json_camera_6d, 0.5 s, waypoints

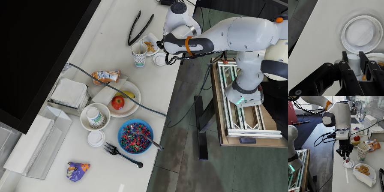R 131 -275 1175, -4 27 96, -96 25 -11, 25. Camera 1027, -1 -45 -90
{"arm": {"position": [0.131, -0.275, 1.175], "rotation": [0.267, 0.930, -0.252, -0.963, 0.247, -0.108], "gripper": 0.025}}

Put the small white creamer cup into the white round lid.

{"arm": {"position": [0.104, -0.246, 1.188], "rotation": [0.250, 0.929, -0.272, -0.968, 0.230, -0.104], "gripper": 0.000}}
